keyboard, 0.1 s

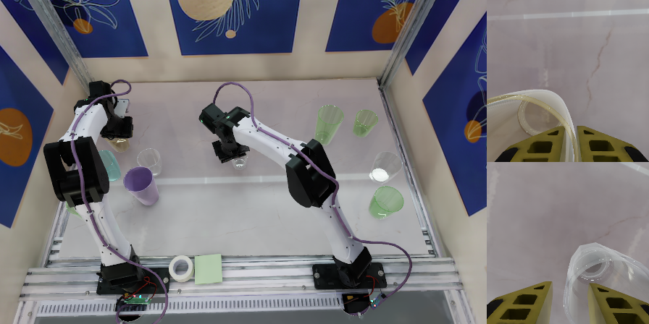R -53 877 549, -4 97 24, 93 -5 36, 25. L -415 867 636, -3 93 36, 100 3 0, 6. Camera 948, -1 86 51, 100 2 0

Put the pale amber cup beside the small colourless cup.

R> d7 r8 w1 e1 L> d3 r16 s1 e1 x6
